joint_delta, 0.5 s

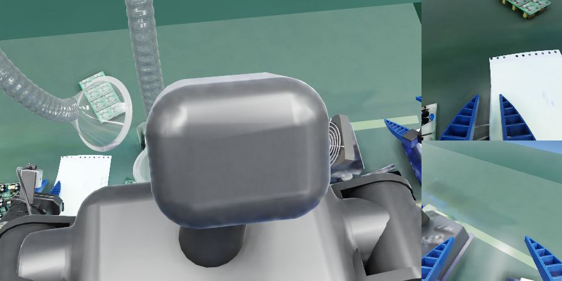R joints 10 -57 -17 -64 58 -60 -1, 347 -510 176, 73 40 -56, 48 -88 0, 102. L joints 16 14 24 -86 -108 -42 -16, 319 380 17, 76 -16 -64, -21 -98 0, 29. Camera -100 12 1124, 41 -5 -91, -11 -99 0

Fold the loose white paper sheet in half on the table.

L506520476509516518497499
